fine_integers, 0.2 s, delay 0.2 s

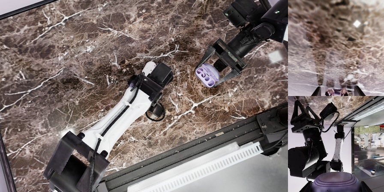R 213 -135 193, -32 89 -34, -94 -33 3, 65. L 264 75 15, 23 18 -96, -59 81 1, 45. Camera 126 91 766, 17 -7 -98, -37 -93 0
21253,-13457,19285,-17383,12583,12467,6451,26387,7495,1479,-8851,27177,1474,4506

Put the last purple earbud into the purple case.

21266,-13463,19261,-17386,12580,12457,6006,26387,7494,1479,-8826,27194,1494,3522
